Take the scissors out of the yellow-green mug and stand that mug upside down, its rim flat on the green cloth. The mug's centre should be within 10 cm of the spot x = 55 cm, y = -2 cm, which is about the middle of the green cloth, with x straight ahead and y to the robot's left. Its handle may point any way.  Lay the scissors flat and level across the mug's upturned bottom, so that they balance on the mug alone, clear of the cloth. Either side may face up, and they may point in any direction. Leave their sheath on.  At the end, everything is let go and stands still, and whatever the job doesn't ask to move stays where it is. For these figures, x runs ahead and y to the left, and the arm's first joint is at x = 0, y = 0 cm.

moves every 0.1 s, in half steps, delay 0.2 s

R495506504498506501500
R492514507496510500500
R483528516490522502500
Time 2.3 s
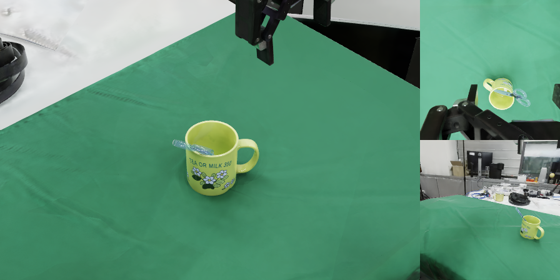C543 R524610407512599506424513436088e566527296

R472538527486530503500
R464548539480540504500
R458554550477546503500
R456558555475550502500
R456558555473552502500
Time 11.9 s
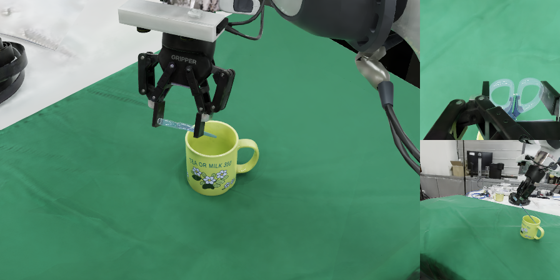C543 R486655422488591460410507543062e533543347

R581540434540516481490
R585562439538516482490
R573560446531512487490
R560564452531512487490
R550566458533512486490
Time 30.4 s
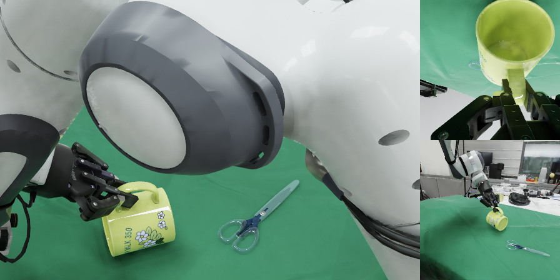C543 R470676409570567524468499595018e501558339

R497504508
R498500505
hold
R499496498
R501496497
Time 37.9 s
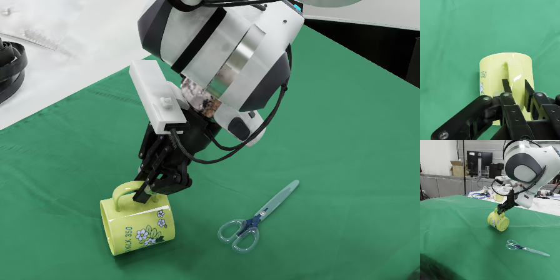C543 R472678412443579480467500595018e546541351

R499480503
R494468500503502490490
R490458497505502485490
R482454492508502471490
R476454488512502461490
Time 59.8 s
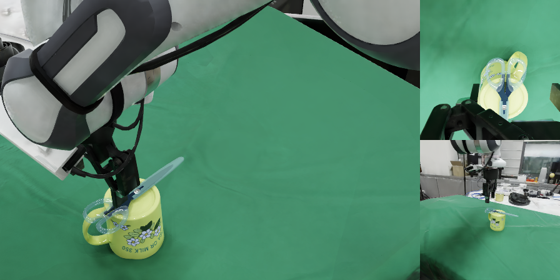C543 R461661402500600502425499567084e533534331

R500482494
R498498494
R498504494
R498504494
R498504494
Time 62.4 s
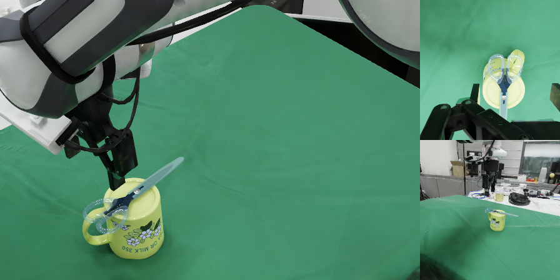C543 R461656401500600499426500567084e535532328

done
